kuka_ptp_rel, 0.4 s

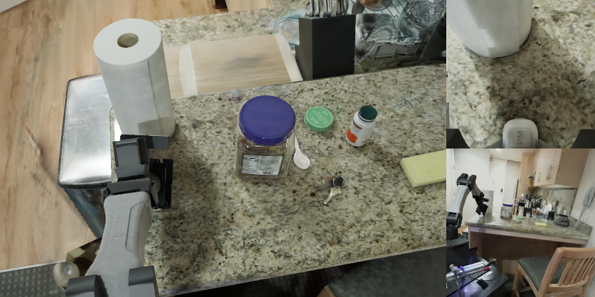R joints 43 129 95 -20 7 10, 400 352 18, 52 31 -79, 51 -86 0, 43. Camera 144 6 817, 47 30 -83, 55 -83 1

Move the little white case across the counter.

PTP_REL {A1 -1.10, A2 -8.31, A3 -4.45, A4 -3.66, A5 -0.28, A6 -0.74}
GRIP(39.7)
